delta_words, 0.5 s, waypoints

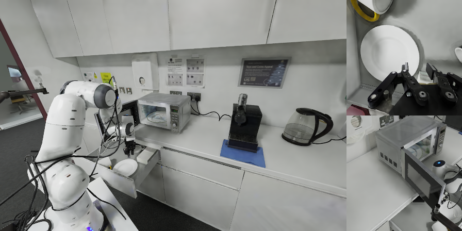R -375 724 832, -5 99 -16, 29 17 94, 46. Camera 594, -2 41 91, 100 4 0

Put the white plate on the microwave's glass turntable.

R down 47 tipaway 0 open 1
